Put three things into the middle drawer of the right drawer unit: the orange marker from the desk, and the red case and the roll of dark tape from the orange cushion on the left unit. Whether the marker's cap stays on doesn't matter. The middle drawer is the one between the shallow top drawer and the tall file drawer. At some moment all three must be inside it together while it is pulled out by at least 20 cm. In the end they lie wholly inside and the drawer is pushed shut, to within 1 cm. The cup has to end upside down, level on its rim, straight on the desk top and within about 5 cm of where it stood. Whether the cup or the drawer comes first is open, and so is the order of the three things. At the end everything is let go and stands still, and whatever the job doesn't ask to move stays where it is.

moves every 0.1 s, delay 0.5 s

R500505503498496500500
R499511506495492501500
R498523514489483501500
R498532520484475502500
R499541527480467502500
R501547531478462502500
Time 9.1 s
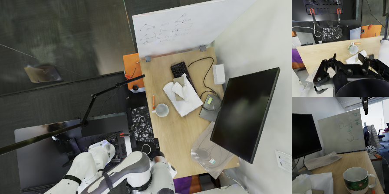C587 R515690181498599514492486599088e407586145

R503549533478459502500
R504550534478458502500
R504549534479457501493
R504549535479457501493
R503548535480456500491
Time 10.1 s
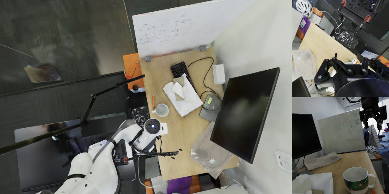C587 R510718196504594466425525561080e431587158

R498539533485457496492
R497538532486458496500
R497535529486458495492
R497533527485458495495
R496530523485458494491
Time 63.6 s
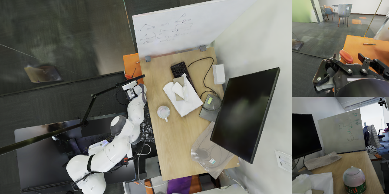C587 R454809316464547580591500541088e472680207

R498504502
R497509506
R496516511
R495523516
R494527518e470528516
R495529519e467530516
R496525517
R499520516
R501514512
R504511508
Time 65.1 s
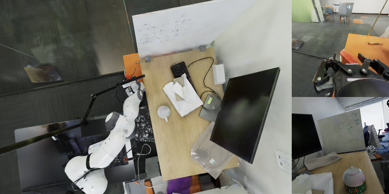C587 R451816322462547579590501543088e463687212

R500505502500501500460
R500503501500500500460
R500501500500500499460
R500500500500500499460
R500500499500500500460
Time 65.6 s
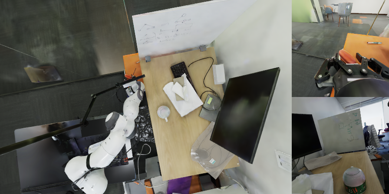C587 R452818322463547580591501542071e462689212

R500500499500500500460
R500500499500500500460
hold
hold
hold
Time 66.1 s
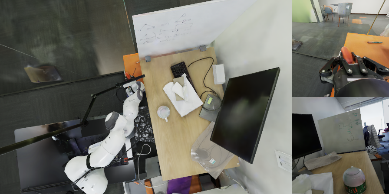C587 R452819323463547580591501542041e461690212

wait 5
R502492493
R504485487
R507474478
R510463471
R510453463e534437489
R509447458e535430485
R506442443499496500490
R505440429498494500490
R506435416498492501490
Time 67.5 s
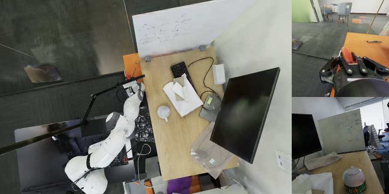C587 R454817319464547580591501541041e465686210

R508431408498491501490
R511427405499491501490
R514424405500491501490
R517422408500492501490
R520422411501493501490
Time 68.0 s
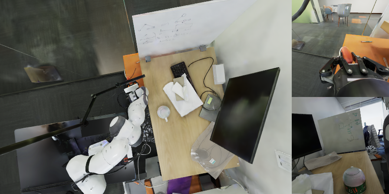C587 R459805306463548580591502541041e474670205

R523424415500494501490
R525426417499495501490
R528430418498495501490
R529434418497496501490
R530441417495496500490
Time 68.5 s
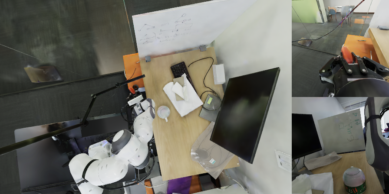C587 R470784273457548576588503547041e483642188

R531448416494496499490
R530458414491496499490
R530466413488495498490
R527476411486495498490
R525483411485495498490
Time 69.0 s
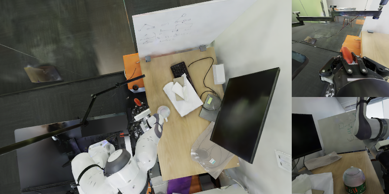C587 R484766247455550574586503550041e481622173

R521488411484495498490
R519492410484495498490
R517494410485495499490
R518495409485495499490
R516496408486495499490
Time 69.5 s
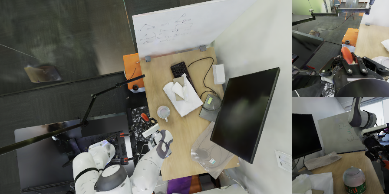C587 R501757210455563563584507553041e475610161

R514497408486496500490
R511499408487496500490
R509502408487496500490e506503476
R506506407488496500490e509507475
R504510406488497500490
